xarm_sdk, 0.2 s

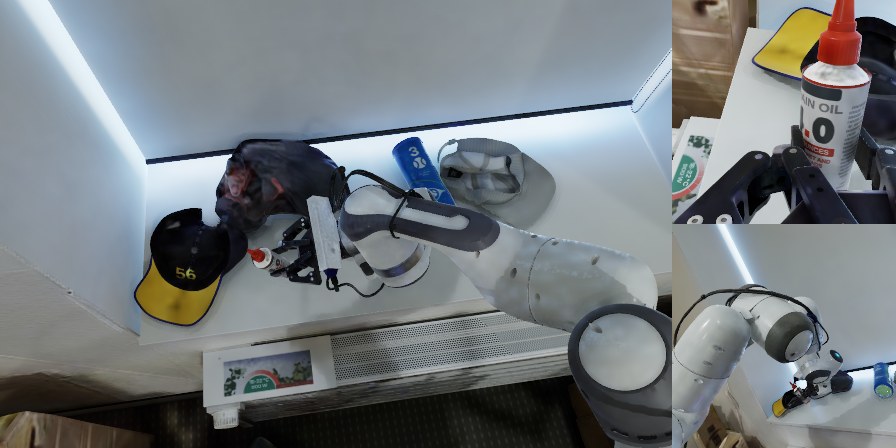R 549 264 87, -11 87 -48, 98 17 9, 40. Camera 178 139 985, 45 0 -89, -1 -100 -1
arm.set_servo_cartesian([548.9, 264.1, 87.5, 169.3, -60.6, 109.2])
arm.set_gripper_position(388)

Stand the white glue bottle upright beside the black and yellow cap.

arm.set_servo_cartesian([578.7, 246.2, 89.4, 175.7, -77.3, 97.6])
arm.set_gripper_position(6)
